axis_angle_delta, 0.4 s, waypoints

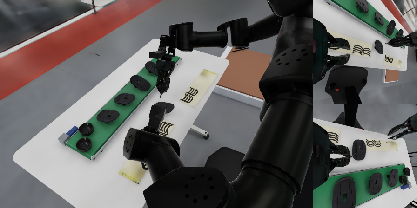R 467 -81 62, -13 48 -87, 98 -6 -18, 4. L 340 207 64, 13 -57 -81, -98 -19 -3, 19. Camera 113 645 799, 33 -62 -72, -88 -47 0

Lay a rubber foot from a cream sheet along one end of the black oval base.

right position: 1.5 2.8 0.0; rotation: -0.38 0.87 0.32 1.1; gripper: 0.1
left position: 0.1 4.8 -0.4; rotation: 0.78 0.32 -0.53 2.4; gripper: 1.9
